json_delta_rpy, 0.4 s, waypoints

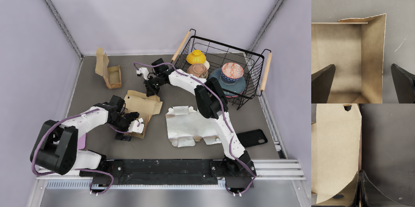R 403 99 38, 0 74 -67, 93 -26 -28, 2. L 181 173 31, -10 -57 -81, -97 25 -5, 90. Camera -109 19 850, 48 3 -87, 0 -100 -4

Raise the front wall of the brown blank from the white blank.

{"right": {"position": {"x": 0.0, "y": 0.0, "z": 2.0}, "rotation": {"roll": 0.0, "pitch": -0.7, "yaw": -0.1}, "grip": 0.00}, "left": {"position": {"x": 2.0, "y": -2.0, "z": -2.0}, "rotation": {"roll": 0.0, "pitch": 0.3, "yaw": -0.1}, "grip": 0.55}}
